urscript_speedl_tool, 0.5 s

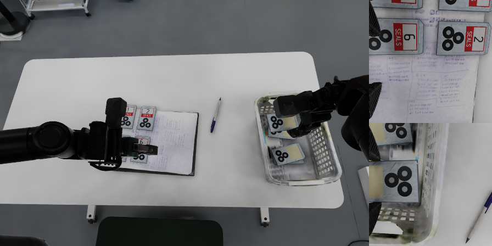R 267 758 337, -19 97 18, -13 -21 97, 57. L -186 806 262, 24 95 21, 97 -23 -10, 64. Camera 858, -6 91 41, 100 7 0

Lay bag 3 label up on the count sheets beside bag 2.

speedl(in_tool([0.051, 0.011, -0.081, -0.32, 0.25, -0.10]), a=5) # right
rq_move(140) # right
speedl(in_tool([-0.010, 0.050, -0.022, -0.38, -0.20, -0.13]), a=5) # left
rq_move(86) # left
